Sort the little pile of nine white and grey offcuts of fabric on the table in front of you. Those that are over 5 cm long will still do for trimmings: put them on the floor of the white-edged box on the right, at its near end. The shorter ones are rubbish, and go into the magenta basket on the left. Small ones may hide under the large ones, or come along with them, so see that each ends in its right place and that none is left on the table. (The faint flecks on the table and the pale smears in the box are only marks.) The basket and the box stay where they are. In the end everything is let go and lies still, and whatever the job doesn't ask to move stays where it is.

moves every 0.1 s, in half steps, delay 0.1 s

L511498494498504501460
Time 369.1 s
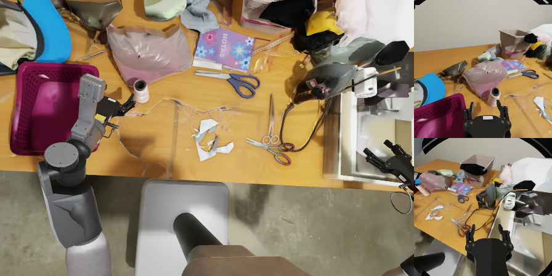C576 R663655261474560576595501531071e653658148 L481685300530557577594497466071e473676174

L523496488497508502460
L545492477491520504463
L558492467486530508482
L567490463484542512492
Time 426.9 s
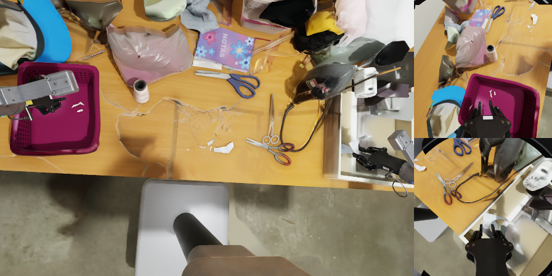C576 R680688259478589540582494557026e677606158 L445683296529588537532528410024e425608191

R630500498502540499490
R630516498502538499504
R626530501502534499500
R593560498502528499490
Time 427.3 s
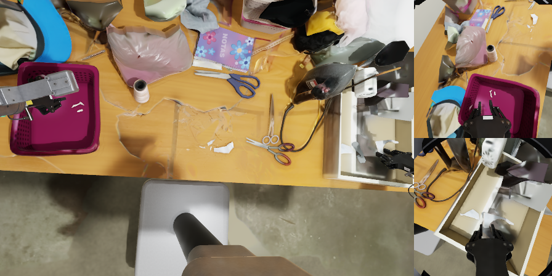C576 R706690259490588546594493532026e677607160 L445683296529588537532528410024e425608191

R563582498500524497490
R530588490497514500504
R512578493497506500500
R505560494497502500490
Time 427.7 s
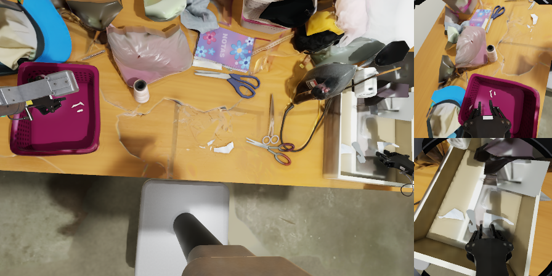C576 R717704259498587549598492519026e678609167 L445683296529588537532528410024e425608191

R501546494
R504524495497500500515
R502510496497500500515
R502502496500500500512
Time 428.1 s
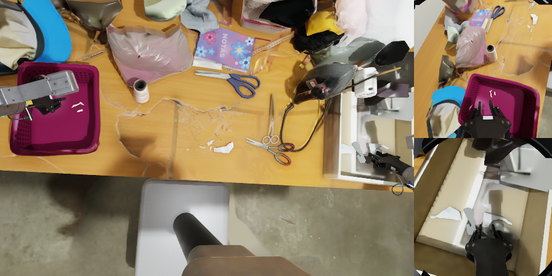C576 R717711259498588548598493518032e678610171 L445683296529588537532528410024e425608191

hold
hold
hold
hold
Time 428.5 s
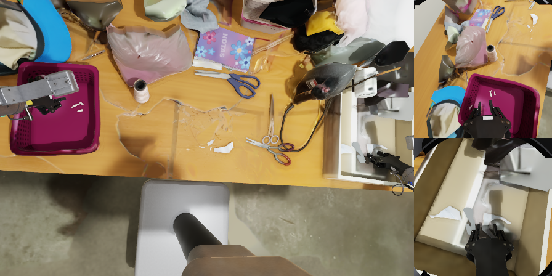C576 R717711258498588548598492518040e678610171 L445683296529588537532528410024e425608191

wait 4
R500484500 L515502496
R500470500 L530504493
R499434506 L558508484
R499410508 L576510475
R501402512 L605514464497504500500
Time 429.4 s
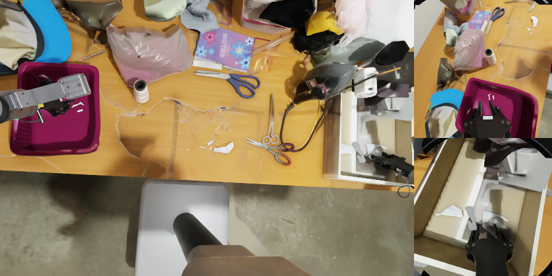C576 R717704257498589546598493519040e678609167 L452684294529588538533528410024e425608190

R498410511 L622516459494506502500
R499434508 L632520457489514506500
R499454508 L633520458487522510500
R499476506 L630522460487526512500
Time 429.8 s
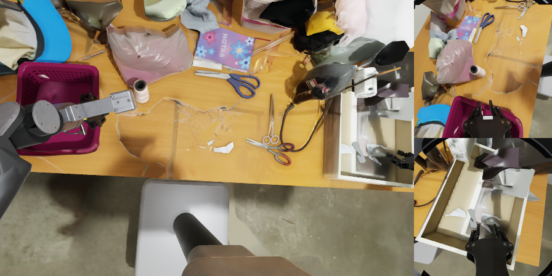C576 R717689258498588547598493518040e677607162 L475687287527591532528525407024e426608193

R499488506 L626524461485526514500
R498496504 L623528461484528515500
R500496503 L620532460483530518500e544528599
R500496503 L619536462484530519500e556534605
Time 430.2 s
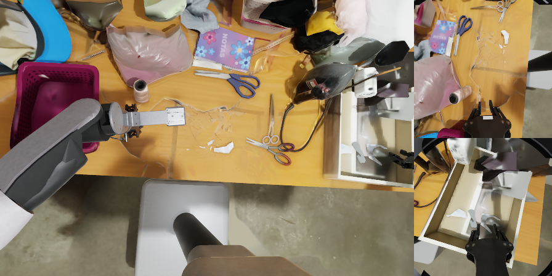C576 R717687258498588547598493518040e677607161 L498691280521596518509517402024e431610209

L625540460485528516500
L620540463488528517500
L617540463489526518500
L607536466490522517500
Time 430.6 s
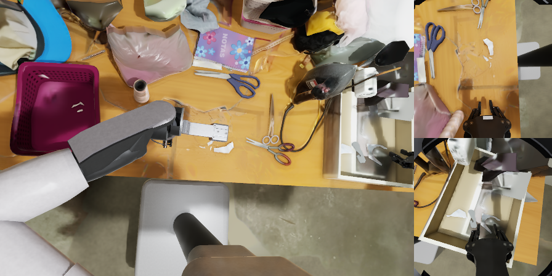C576 R717687258498588548598493518040e677607161 L521699273511599506489507401024e445614229

L602532469492520513500
L582526476496514511500
L568524477496512508500
L547518483498508504500
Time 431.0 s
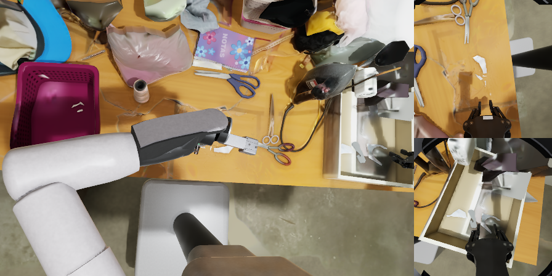C576 R717687258498588548598493518040e677607161 L539704267502600501477501403024e462617243

L535514487498504504500
L518508494
L509504496
L500504497
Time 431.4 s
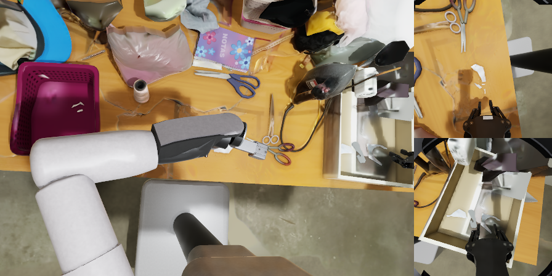C576 R717687258498588548598493518040e677607161 L545706266500600500475500403024e469618246

L500504497
L500502497
L500502497
L502502496
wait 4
L504508499
L508514497502498499500
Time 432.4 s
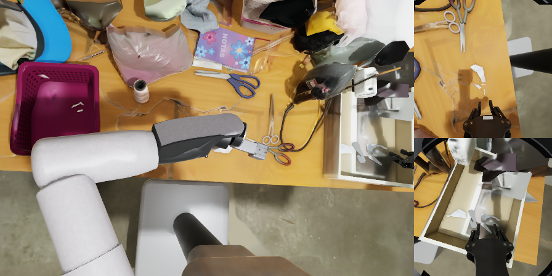C576 R717687258498588548598493518040e677607161 L545707265500600500475499403024e470619246

L512524496502494499500
L515532494499490498500
L512534493499490498500
L509532496500492500500
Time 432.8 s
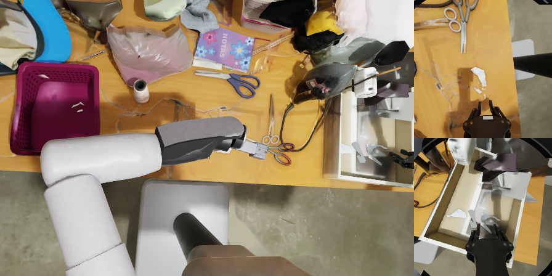C576 R717687258498588548598493518040e677607161 L547712264500600500479500402024e471623246

L508526497
L506522498
L501516502
L501512502e502494503
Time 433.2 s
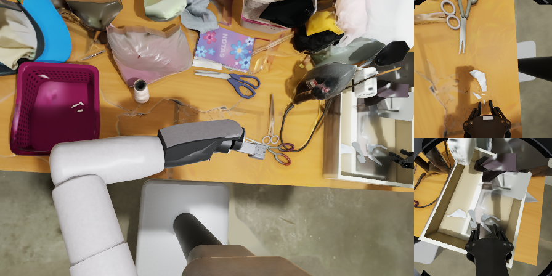C576 R717687258498588548598493518040e677607161 L548717264500600500482500402024e473628245

L501510502502500499486e504490505
L500510503500502500486
L497508500500502500481
L500500500500500500488
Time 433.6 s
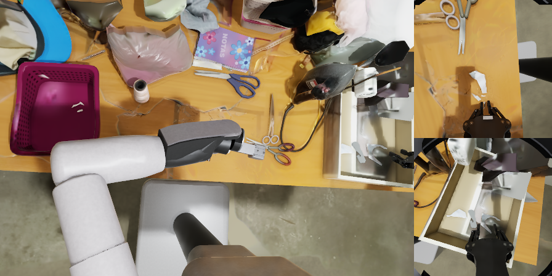C576 R717687258498588548598493518040e677607161 L549718264501600500482500402009e473627245

L500500500
hold
hold
hold
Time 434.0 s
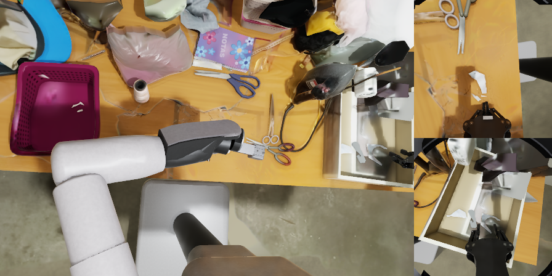C576 R717687258498588548598493518040e677607161 L548718263500600500482500402000e473627245

hold
L500502503
L498504504
L498500504
L497496502
L497480502
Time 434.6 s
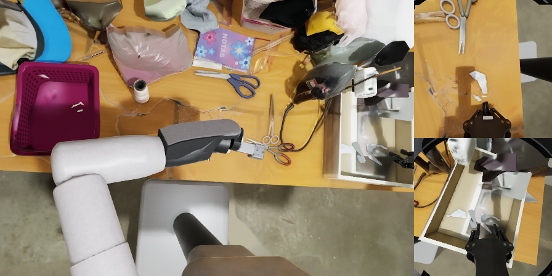C576 R717687258498588548598493518040e677607161 L549718264501600500482500402000e473626245

L497464502e499464508
L498452504e497456510
L497448510
L498462507
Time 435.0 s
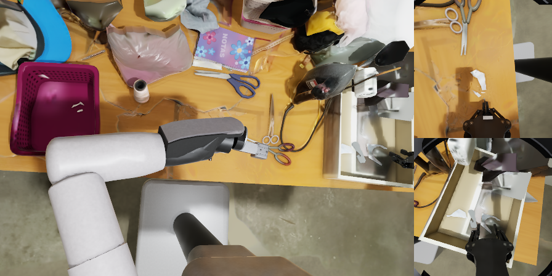C576 R717687258498588548598493518040e677607161 L549712263501600500482500402000e473622247

L499476506
L497488502
L497494502
L497498502
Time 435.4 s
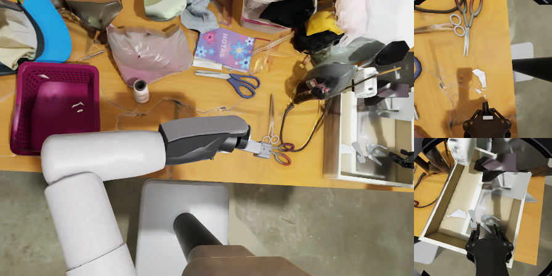C576 R717687258498588548598493518040e677607161 L549708264501600500482500402000e472619247

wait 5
L493498500500504500522
L488496501500508500522
L480496507501512502518
L476496508500514503500
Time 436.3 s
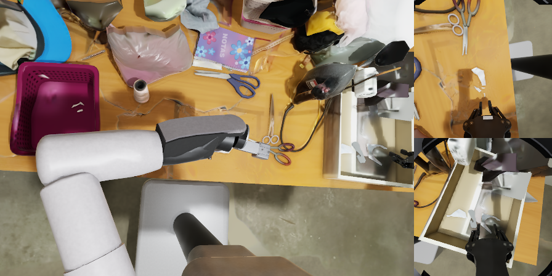C576 R717687258498588548598493518040e677607161 L547707264501600500478500402020e471617247

L478496507501512502500
L485496506501508502500
L491498502e498482501
L497500502e501486502
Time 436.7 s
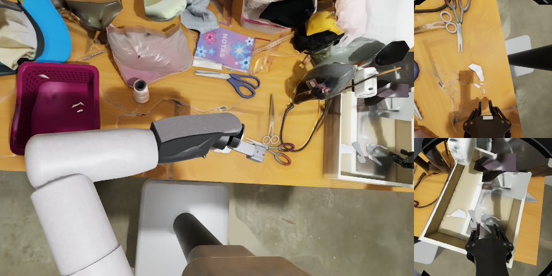C576 R717687258498588548598493518040e677607161 L543706265500600500471499404022e469613246

L500500503
hold
hold
L506508501
L507516500
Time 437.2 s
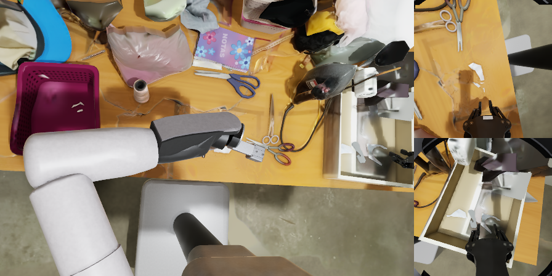C576 R717687258498588548598493518040e677607161 L543706265500600500471500404022e470612247

L509530498499502498500
L512538496
L509538496500502500500
L506536495
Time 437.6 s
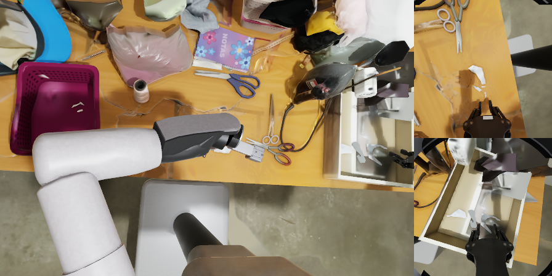C576 R717687258498588548598493518040e677607161 L545711265500600500470500405022e472615247

L502530496
L502526496
L500518497e507498502
L500514497e507494502
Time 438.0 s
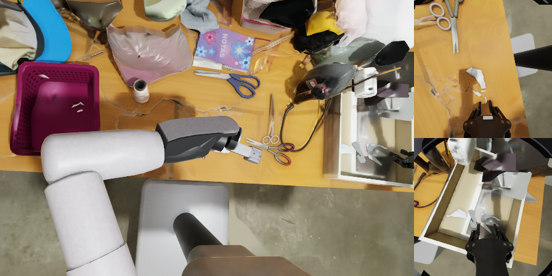C576 R717687258498588548598493518040e677607161 L546717265500600500470500405022e473618247

L500506503
L500504503
L498506501
L498506501
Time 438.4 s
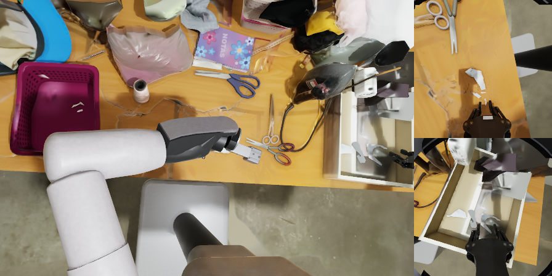C576 R717687258498588548598493518040e677607161 L546718265500600500470500405021e474617248

L497506500
L499506498
L499506498
L499506498
L499506498
L499506498
L499506498
L499506498
L499506498
L498506497
L498506497
L498506497
L498506497
L498508497500502500489
L498510497500502500489
L496508498500500500483
L497506500498500501489
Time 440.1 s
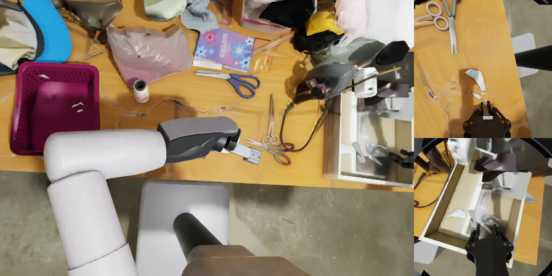C576 R717687258498588548598493518040e677607161 L546718265501600501469501405008e474617248

L497504500
L497504500
L497504500
L497500500
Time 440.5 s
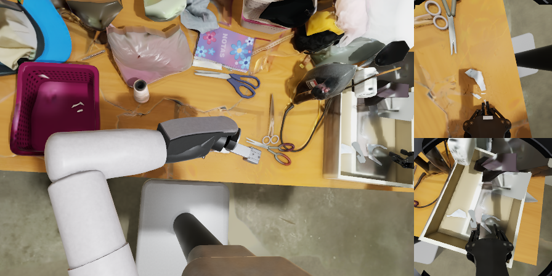C576 R717687258498588548598493518040e677607161 L546719265501600500469500405004e474617248

L497496500
L497480500
L497464500
L500452503
L501448504
L501460504
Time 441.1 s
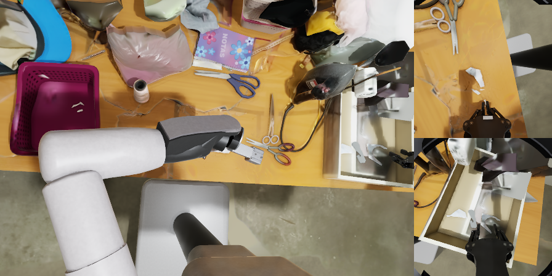C576 R717687258498588548598493518040e677607161 L546712264500600499469499405004e473614248

L501474504
L500488500e501482502
L501494502e501484502
L500498503
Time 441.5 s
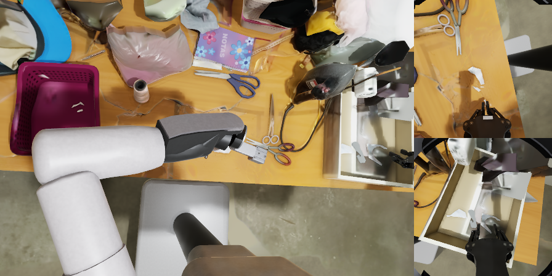C576 R717687258498588548598493518040e677607161 L546708265500600500469500405004e473610248

hold
hold
L486490505500498497497
L473484507
L444472515499492496497
